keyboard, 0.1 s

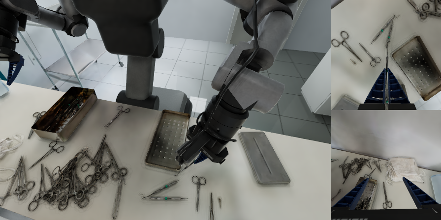R -549 305 435, 1 59 -81, -100 -3 -3, 101. L 93 469 253, -25 96 -10, -67 -10 74, 6. Camera 536, 0 71 71, 100 0 0

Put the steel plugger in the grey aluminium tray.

L> d18 f1 w19 k1 q2 l1 x6
